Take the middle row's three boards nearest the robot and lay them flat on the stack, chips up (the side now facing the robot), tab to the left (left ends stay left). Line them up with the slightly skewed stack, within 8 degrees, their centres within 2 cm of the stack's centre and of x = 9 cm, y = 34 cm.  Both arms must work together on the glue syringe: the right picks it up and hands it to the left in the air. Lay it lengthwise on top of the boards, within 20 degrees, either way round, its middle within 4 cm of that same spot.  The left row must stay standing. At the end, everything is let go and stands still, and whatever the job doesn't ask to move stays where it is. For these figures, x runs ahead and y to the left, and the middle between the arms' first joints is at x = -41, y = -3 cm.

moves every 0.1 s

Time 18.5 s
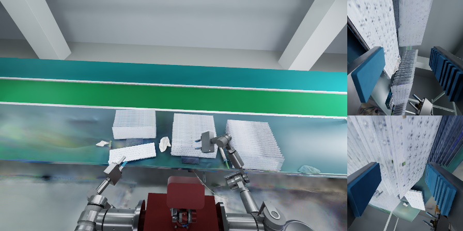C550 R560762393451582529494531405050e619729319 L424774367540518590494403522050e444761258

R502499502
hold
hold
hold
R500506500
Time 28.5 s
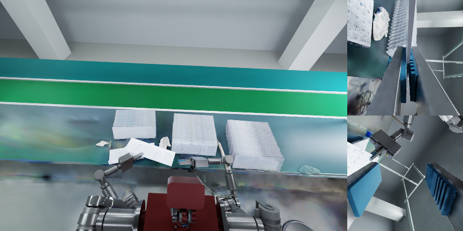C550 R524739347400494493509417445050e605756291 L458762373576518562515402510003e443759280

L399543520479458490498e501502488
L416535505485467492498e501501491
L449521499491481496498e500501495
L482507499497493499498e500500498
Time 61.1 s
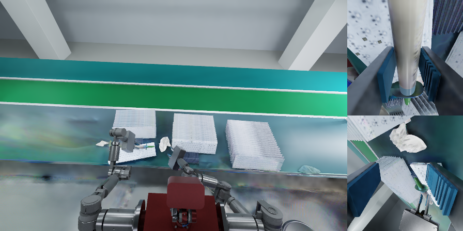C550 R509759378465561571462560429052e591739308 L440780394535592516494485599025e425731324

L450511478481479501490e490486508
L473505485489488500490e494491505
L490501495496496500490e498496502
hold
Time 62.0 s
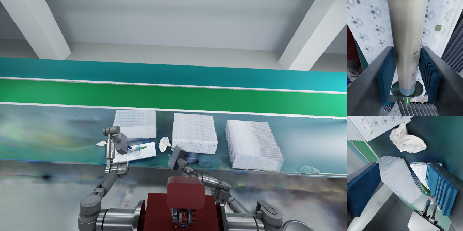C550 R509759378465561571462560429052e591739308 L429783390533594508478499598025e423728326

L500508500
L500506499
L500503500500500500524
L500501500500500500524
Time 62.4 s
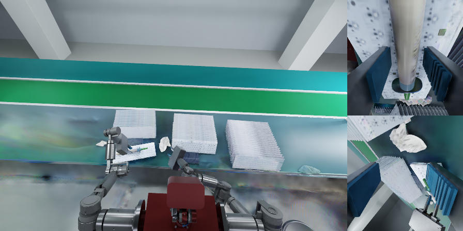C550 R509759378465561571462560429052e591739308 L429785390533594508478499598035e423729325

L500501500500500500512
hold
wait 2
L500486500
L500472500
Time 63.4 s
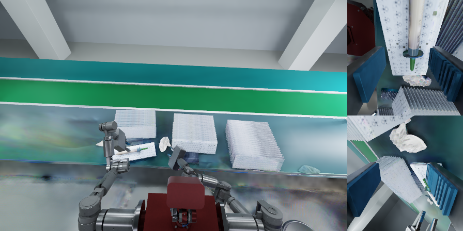C550 R509759378465561571462560429052e591739308 L430762384533594508479500598048e425723329

L504476487
L501495497
hold
hold
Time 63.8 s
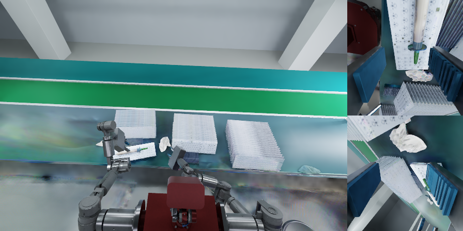C550 R509759378465561571462560429052e591739308 L431757382533594508479499598048e426722329

hold
hold
hold
hold
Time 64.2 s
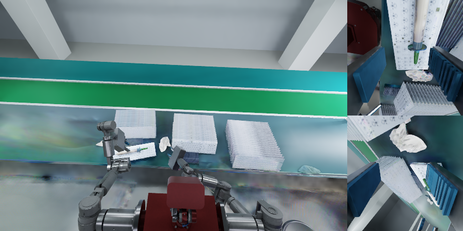C550 R509759378465561571462560429052e591739308 L431757382533594508479499598048e426722329

hold
hold
hold
hold
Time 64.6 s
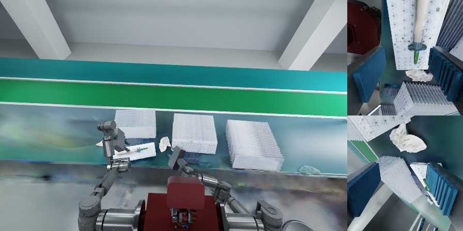C550 R509759378465561571462560429052e591739308 L431757382533594508479499598048e426722329

hold
hold
hold
hold
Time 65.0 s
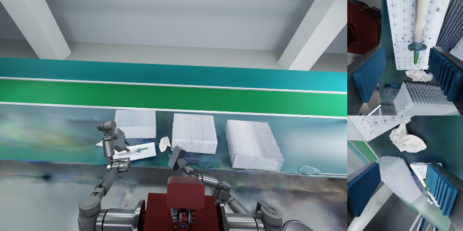C550 R509759378465561571462560429052e591739308 L431757382533594508479499598048e426722329

done
